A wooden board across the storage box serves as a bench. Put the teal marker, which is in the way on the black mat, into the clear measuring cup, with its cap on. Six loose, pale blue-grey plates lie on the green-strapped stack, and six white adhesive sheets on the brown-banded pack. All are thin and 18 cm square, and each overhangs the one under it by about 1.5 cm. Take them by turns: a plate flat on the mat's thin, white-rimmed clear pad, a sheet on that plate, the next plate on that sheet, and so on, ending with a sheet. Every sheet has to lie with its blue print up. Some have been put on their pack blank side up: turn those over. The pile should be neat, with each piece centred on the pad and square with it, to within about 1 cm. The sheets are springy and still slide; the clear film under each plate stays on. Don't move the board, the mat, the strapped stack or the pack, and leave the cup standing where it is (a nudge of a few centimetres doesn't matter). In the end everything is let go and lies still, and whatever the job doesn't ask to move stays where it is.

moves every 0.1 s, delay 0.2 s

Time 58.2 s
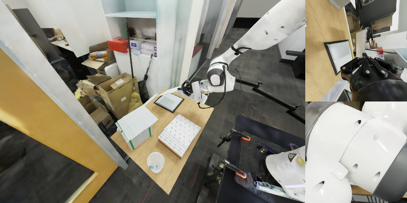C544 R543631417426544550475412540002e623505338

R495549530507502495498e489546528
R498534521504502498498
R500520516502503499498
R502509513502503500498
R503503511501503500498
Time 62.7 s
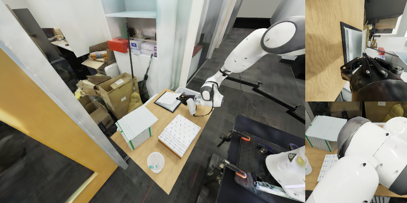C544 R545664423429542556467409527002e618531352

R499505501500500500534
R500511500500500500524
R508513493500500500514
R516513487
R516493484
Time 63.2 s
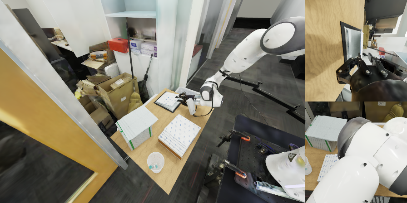C544 R545665423429543556467410527038e619531352

R514472481
R496456476492497506500
R480444470482494511500
R473449468469492515500
R474459470463493515500e519474491
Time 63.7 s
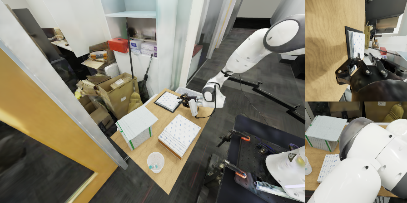C544 R547664419427544552470411533040e621529352

R485473477471495511500
R488483480469498509500
R492492484475499507500
R487494483470499507500
R487495486475499506500
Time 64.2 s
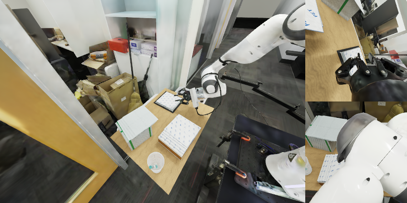C544 R538652411416547527479426563040e626522349

R482495485469499505500
R484497487474500504500
R480496484468499504500
R483497485474499504500
R477496481465498503500
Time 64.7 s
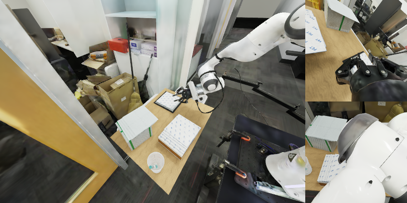C544 R534649408413549510482450585040e627522350

R473495478460498503500
R476497479465497502500
R475498478460496498500
R473498475454495496500
R471497473448494492500
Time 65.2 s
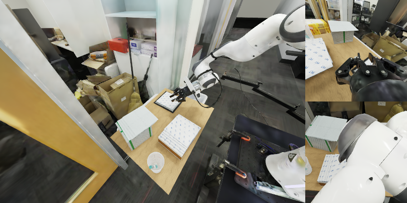C544 R528647404412547490482488598040e625524350

R469497472445494488500
R467499471444495483500
R465499471443497479500
R462500469442503474500
R459500467442507470500
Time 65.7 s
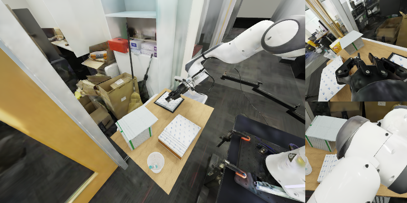C544 R518644397419541459482551584040e616532351

R450501459446511468500
R442500452451513468500
R442504450466509478500e466510487
R444508452480505488500e469510487
R456509464489503495500
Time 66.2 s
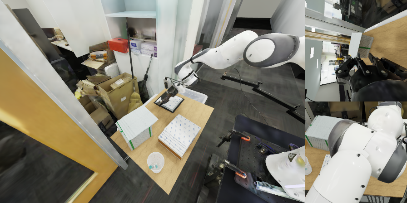C544 R501644385426537444519592534040e604541350

R468509473493502499500
R481506485495502501500
R489502492496502502500
R493498495497501502500
R494497495497501502500
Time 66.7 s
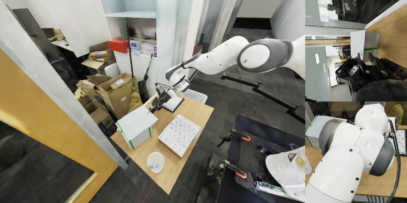C544 R488648374428537442529593524040e597544347

R494496494497501502500
R494497493497500502500
R496498492497500501500
R497498492
R499498494
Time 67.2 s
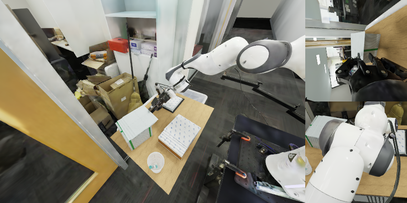C544 R487648375426536443528593522040e597544347

R501498496
R503499499
R503499500
R502499501
hold
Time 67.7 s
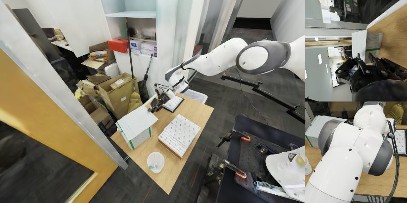C544 R486648373426534442528594520040e596545346

hold
hold
hold
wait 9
R501500499500500500460
R501500499500500500460
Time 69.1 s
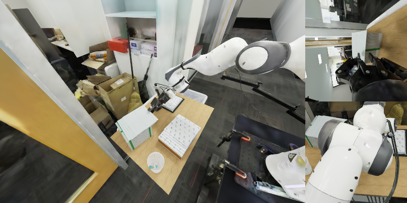C544 R486647373426535442528594521040e596545346

R501500499500500500464
R501500499500500500474
R501500499500500500485
R501501499500500500493
R501486499500500500494
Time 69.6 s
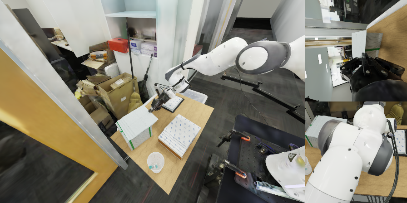C544 R486647373426535442528594521006e596544346

R501471499500500500494
R512451508
R523437516500501500494
R544442533501511496495
R562453545502521493495
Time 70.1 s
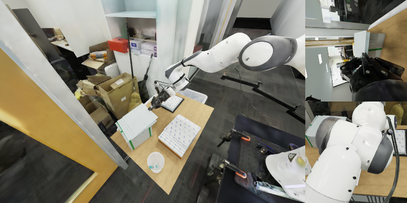C544 R486638375426535442527594521005e599537345

R569471547502532491496
R569485543502538490496
R566496536502541490496
R562503530503541491496
R559507529503540492496
